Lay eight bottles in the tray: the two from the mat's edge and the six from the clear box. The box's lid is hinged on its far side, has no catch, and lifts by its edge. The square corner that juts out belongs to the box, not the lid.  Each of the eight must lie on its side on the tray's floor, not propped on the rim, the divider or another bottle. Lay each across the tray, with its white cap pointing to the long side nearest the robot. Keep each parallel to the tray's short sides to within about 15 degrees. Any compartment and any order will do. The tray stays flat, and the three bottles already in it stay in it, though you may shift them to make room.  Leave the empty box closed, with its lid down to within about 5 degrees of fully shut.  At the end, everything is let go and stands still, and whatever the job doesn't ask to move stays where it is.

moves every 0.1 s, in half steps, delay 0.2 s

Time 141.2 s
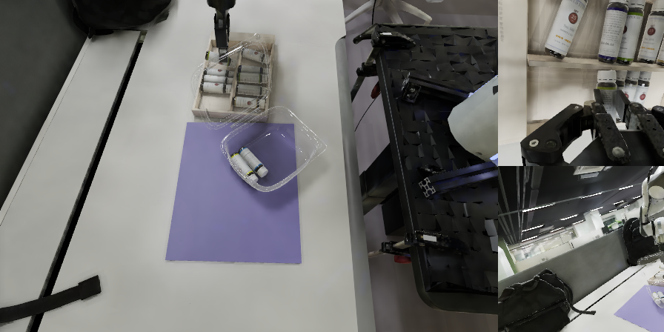C562 R482630396499593463502463407022e544501343

R502520500494500480490
R498524502495500470490
R496530504495498462490
R495536509495498464490
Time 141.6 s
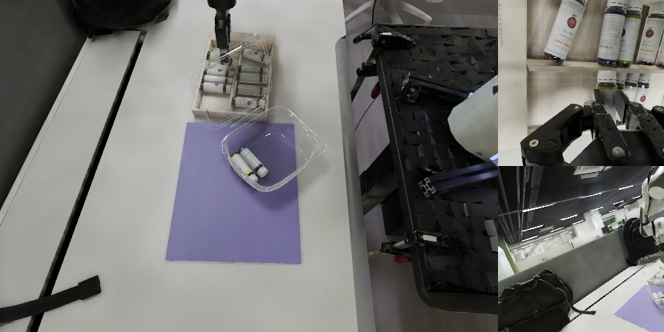C562 R483630395506592461498461408022e543504344

R495540513495498470490
R495542514496498474490
R495538513496498478490
R495530511497498484490
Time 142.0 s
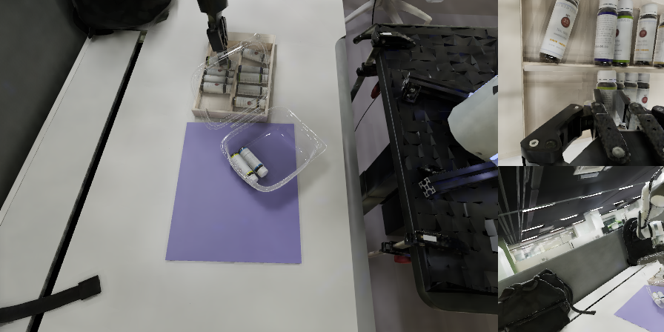C562 R482633395517590460493461408022e541510346

R497524508497498490490
R499518506497498492490
R500514504495498494490
R500512504495498494490
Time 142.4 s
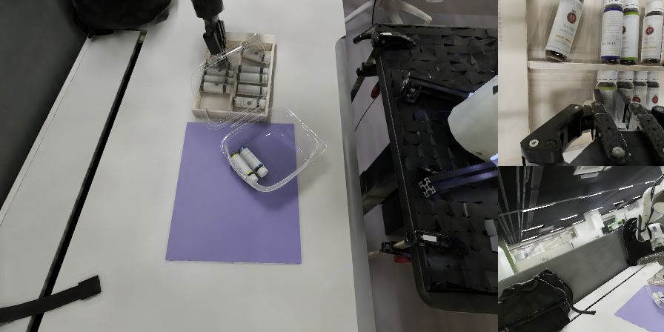C562 R481635396522589460491461408022e540516348

R500512504496498496490
R500512504
R500510502
R500508500
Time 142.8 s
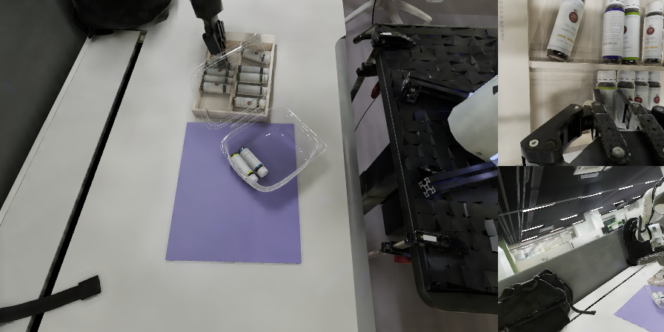C562 R482636396523588459490460409022e540517350

R500508500
R500508500
R500508500
R500508500
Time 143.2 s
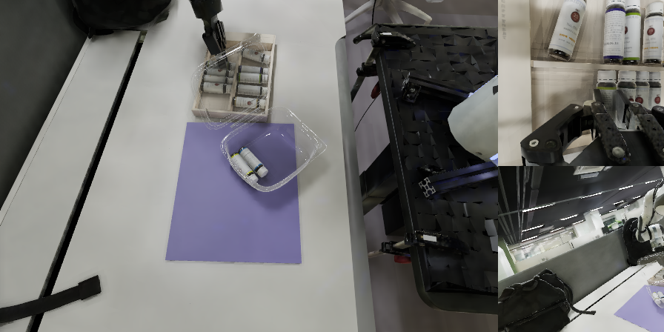C562 R482636396524588458490459409022e539518350

R500508500502500500514
R500508500502500500511
R500508500502500500511
R498506500
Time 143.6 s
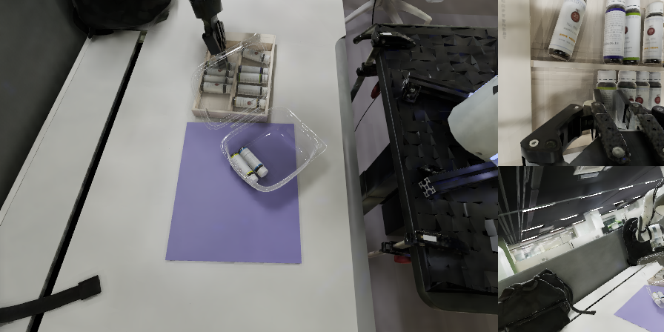C562 R482636396524588458490459409030e539519350

R498504498
R498504498
R498504498
R498504498
R498504498
R498504498
R498504498
R499478510
R500452520
R505414536500506504500
R508376547501514506500
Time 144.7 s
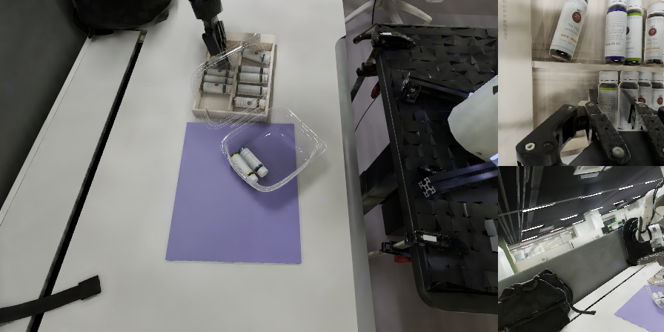C562 R482635398525588460491461409033e540517351

R533348531499522508500
R561334504495528509500
R560368480493524507500
R574396449491520507500e550364453
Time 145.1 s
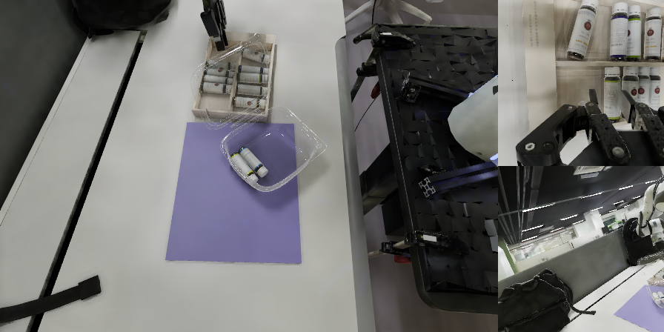C562 R483620407518590461484464408033e542509350

R580422428492518505500
R589434421494518505500
R574446433496514504500
R576444433497514506500
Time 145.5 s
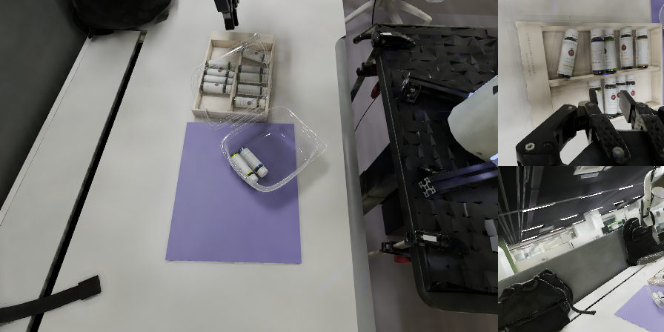C562 R491612403514590458478462410033e546497347

R580442434497516508500
R588436432497518510500
R573444441497516508500
R574442435497516510500
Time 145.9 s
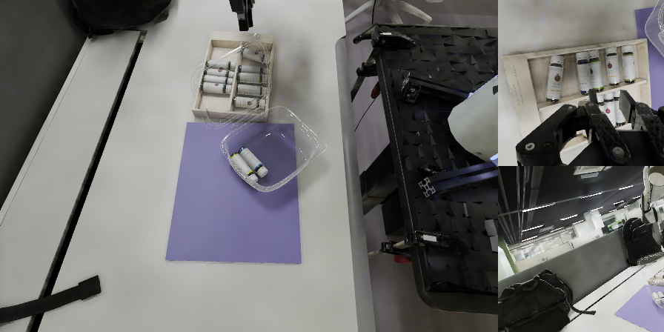C562 R500608397511590458473462412033e552487340

R578442433497516510500
R588440428497518510500
R570448435495514509500
R572446429493516511500
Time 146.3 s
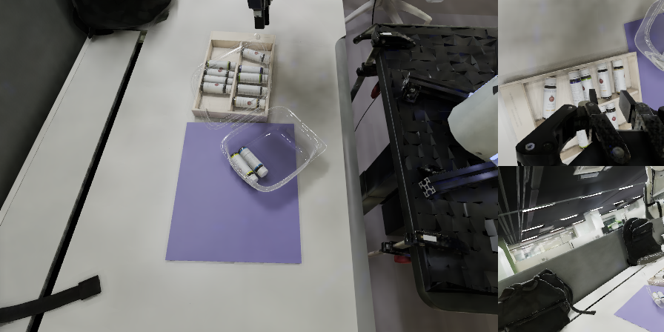C562 R509603392506591460467464413033e560476335

R574446427493516511500e646402511
R583444424495518511500e677398528
R566450430493516511500
R565452416489518515500
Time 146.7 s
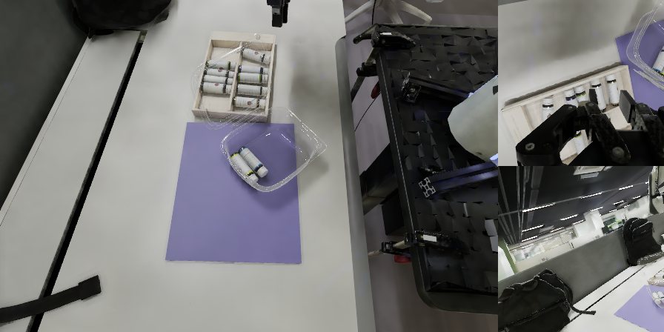C562 R519597386503592462462466414033e575465334

R564456406489520515500
R571458395489522515500
R553464401485516515500
R533474382484520522500
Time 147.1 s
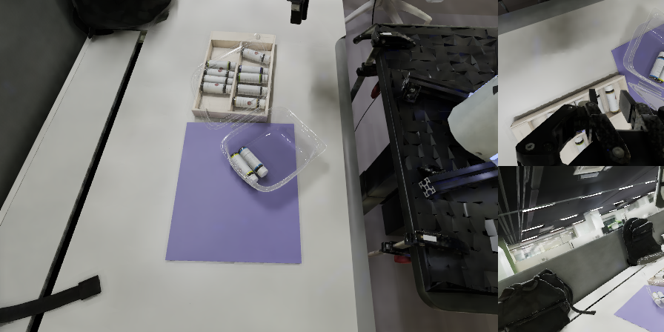C562 R527593382500594466455470416033e593457339

R520484374486522521500
R520494370490526517500
R506508369491524515500
R493520376493522513500
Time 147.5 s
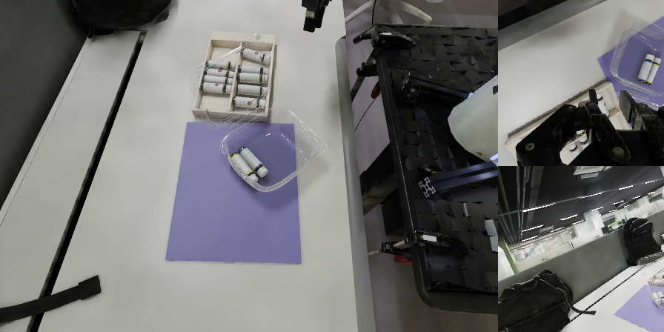C562 R529591368489593465448465422033e615454348

R483530385495522511500
R490526411493516507500
R484534415492516505500
R477540422494516503500
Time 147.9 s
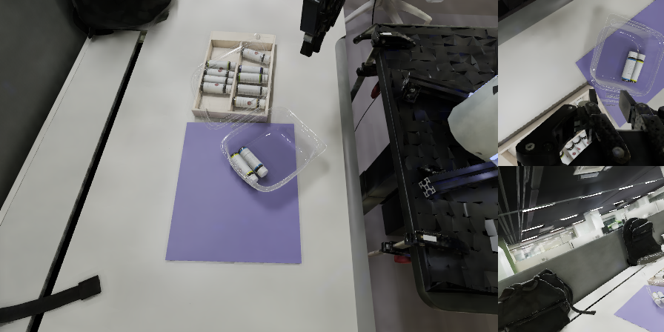C562 R526594355481592467444462426033e618454349

R468550419496518502500
R482546439498512500500
R483552445500510498500
R475552450502510500500
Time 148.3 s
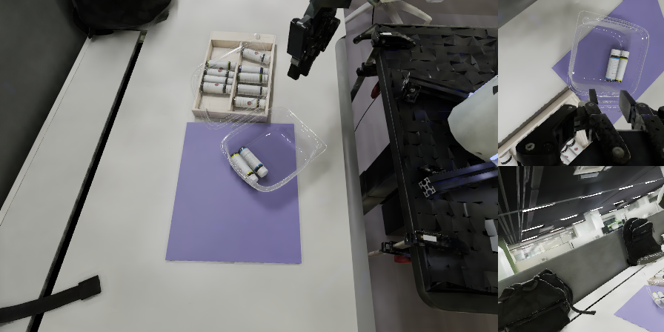C562 R520598344476591467439459432033e612454347

R463554443502512502500
R470544463506508501500
R468546463508506499500
R467546465506506499500e424532348
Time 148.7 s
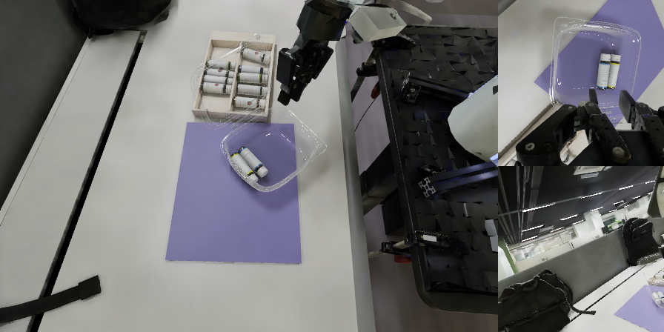C562 R516604336473591468434458437033e599455336

R466546463504508502500e434538370
R471544467502506502500
R484534477
R487530487496504502500
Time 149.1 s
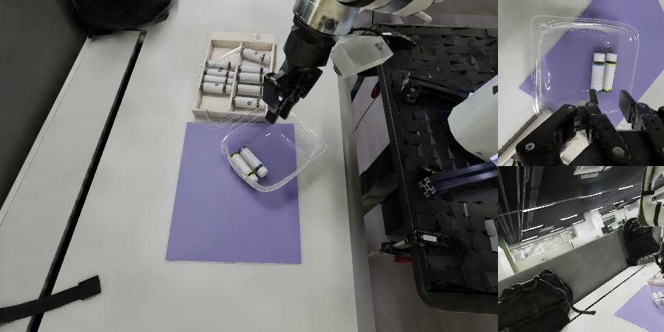C562 R510610329472592474431462438033e589459316

R489526491494504505500
R489524491494504505500
R491524489494502505500
R491522489494502505500
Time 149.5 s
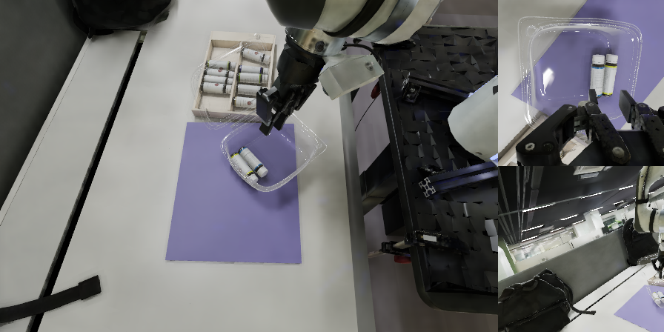C562 R509613328471593476429463440033e585462309

R491520489494502505500
R493520489494502505500
R493518489494502505500
R495512492494500505500
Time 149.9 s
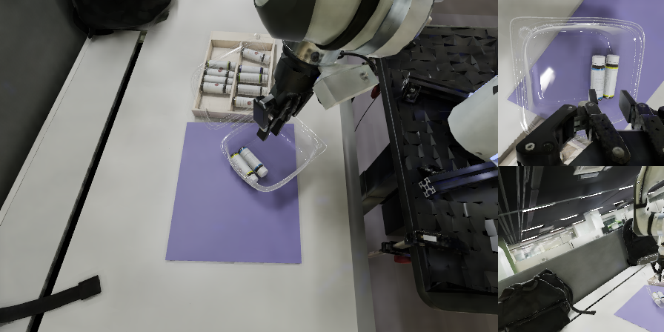C562 R507616327471593477428463441033e583465304

R495506494494500505500
R495502494494500505500
R497500494492500505500
R497498494492500505500
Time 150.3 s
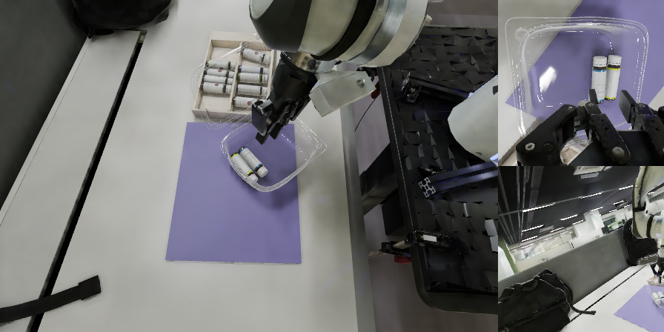C562 R507618327471593478428464441033e581467302

R499498494492500505500
R500498496494498505500
R502498496
hold
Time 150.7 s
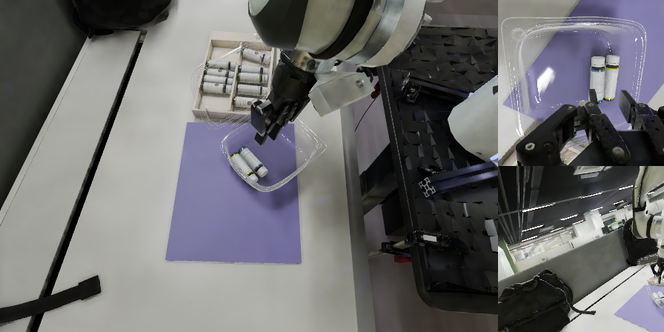C562 R506618326470592476428461442033e581467302

R504498498
R504498500
R504498500
R504498500
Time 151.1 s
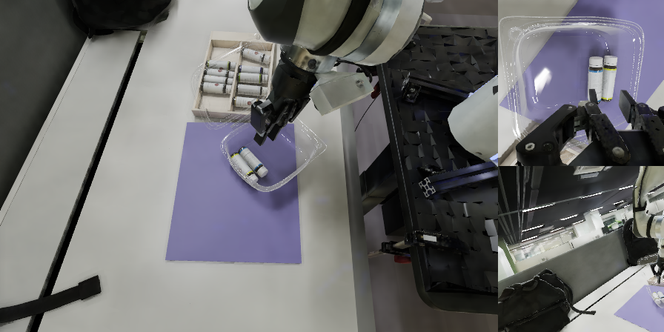C562 R506618326469592475429460442033e581467302

R504498500
hold
hold
hold
R500496498
R500498496
R502498496
R502498496
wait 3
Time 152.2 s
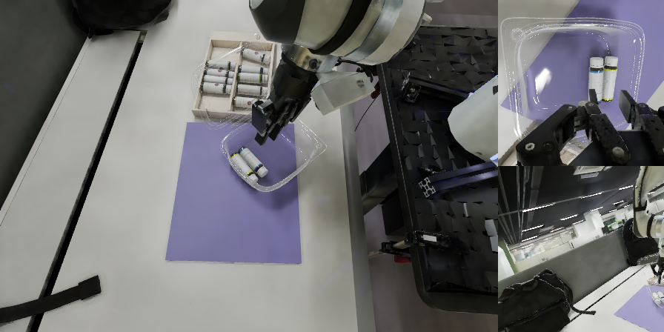C562 R507618326469592475429460442033e581467302

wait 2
R492524497
R485546489
R479566486
R475580490
R474582498
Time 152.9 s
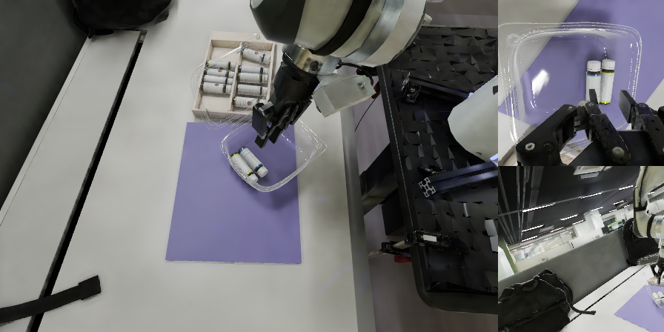C562 R506620323468591472430458443033e579469299

R478572506506500497500
R479564508
R481556508
R482550506
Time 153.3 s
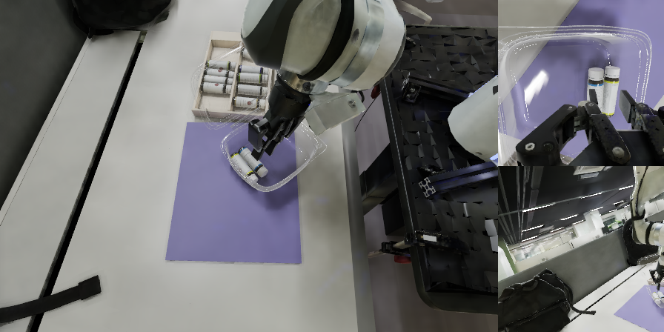C562 R504627322469591474430459442033e575475294

R484548503
R486542503
R488542503
R488542503
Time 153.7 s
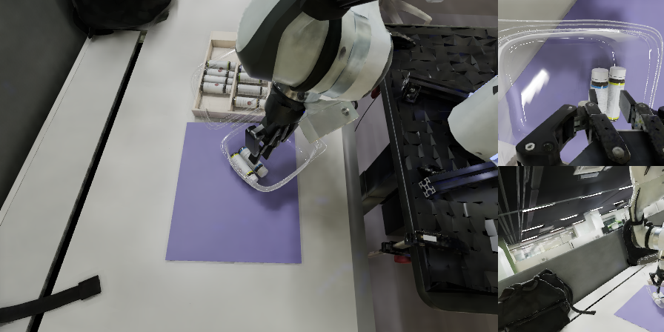C562 R503630322469591474430459442033e573478291

R488544503
R490538503
R492534505
R494530505
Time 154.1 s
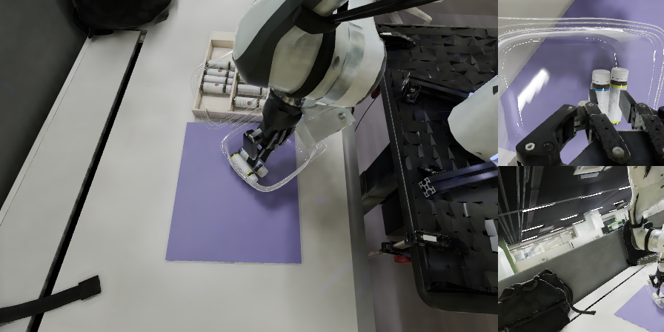C562 R502633321469591474430459442033e571481290

R494526505
R494526505
R497522506
R498518504
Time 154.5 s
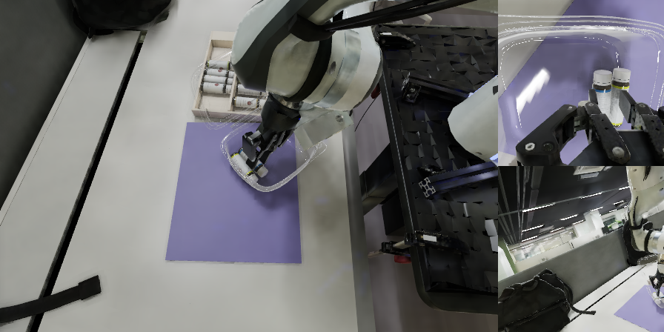C562 R502634321469591474430459442033e570482289

R498510502
R500506502
R500506502
R502506502
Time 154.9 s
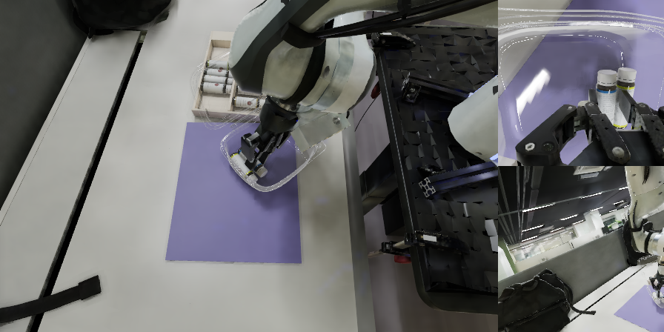C562 R501636322469591474429459442033e569483289

R502504502
R502504502502500500467
R502504502502500500467
R504506504502500498471
R508508503502500498478
R506506503502500498478
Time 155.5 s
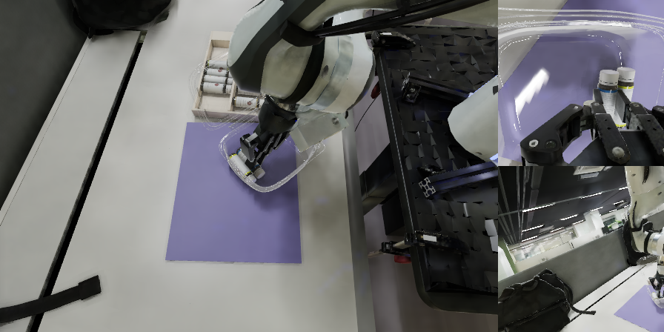C562 R501635321468591474430459442023e569483289

R506506503502500498479
R506506503
R506506503
R506506503
R506506503
R517482506
R525458510
R527416512502496500490
R529374511504490500490
R544350524504484504490
R561342534501480506490
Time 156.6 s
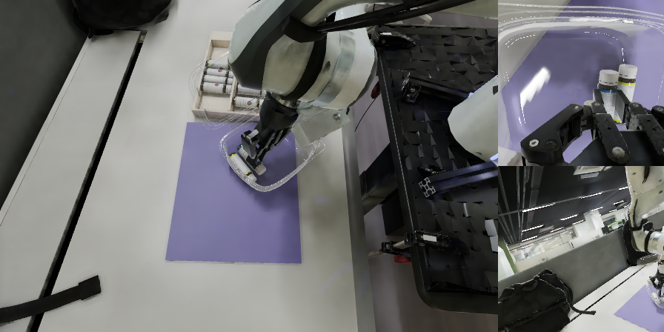C562 R502631325469592476431461439022e572479292

R582376545496482504490
R595412549492484505490
R599444549492484505490
R579464529492486503490
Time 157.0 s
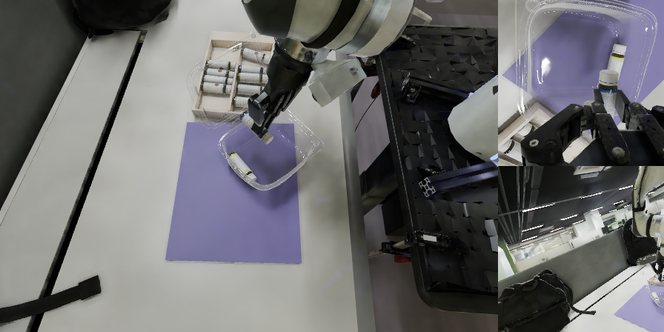C562 R507614335469593478438463431022e582466305

R573472527494486503490
R568474536496484504490
R573474550498484504490
R557478535496488504490
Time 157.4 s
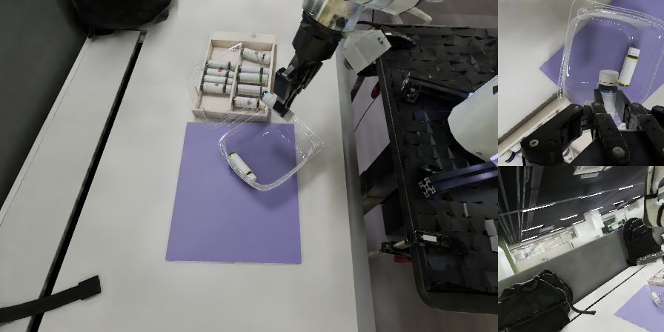C562 R517611343469592477442463427022e589458320

R557478533493488507490
R559478535493486509490
R567478546495484509490
R551480529493488509490e603496615
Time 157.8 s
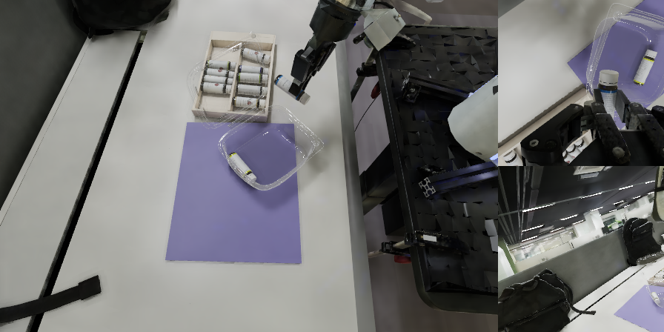C562 R525609352471593477447465423022e597455333

R539478533493490511490e594498588
R530478539495486513490
R533482555499482510490
R526486540499484508490
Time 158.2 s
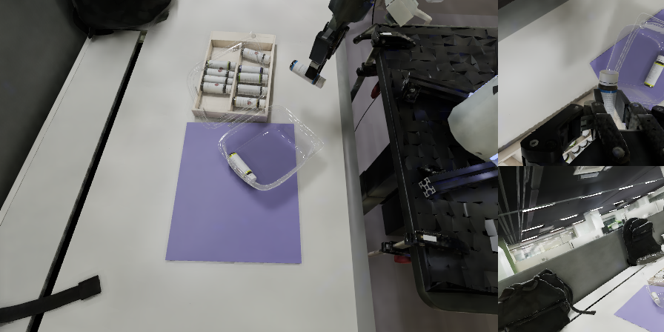C562 R533607363470592475453463420022e607454345

R506490542497482508490
R486494547497478510490
R472498565499476510490
R473500555503482506490
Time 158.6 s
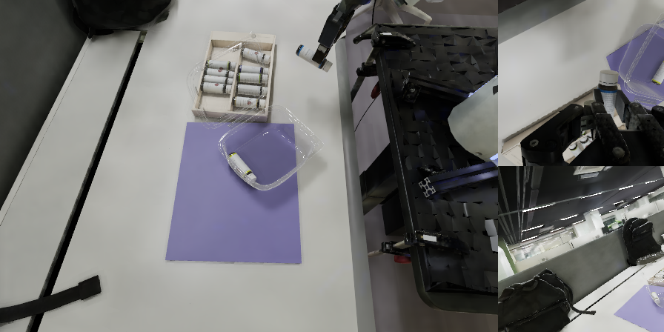C562 R535606370468591472460461417022e607455346

R457508558508482501490e330532375
R443516555512480497490
R433524556510478497490
R454528544508484495490
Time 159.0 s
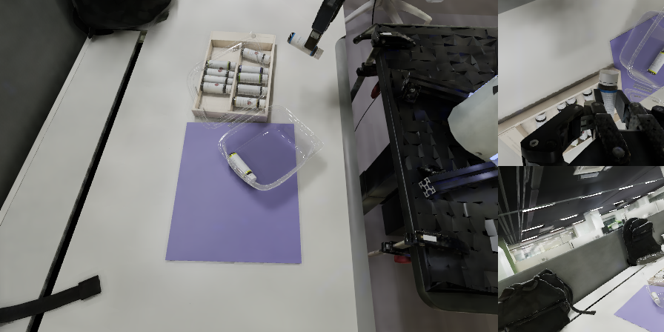C562 R528604378464588469469457415022e593457338

R450530545506486495490
R440526544502486500490
R424520545502486502490
R439514538500490502490
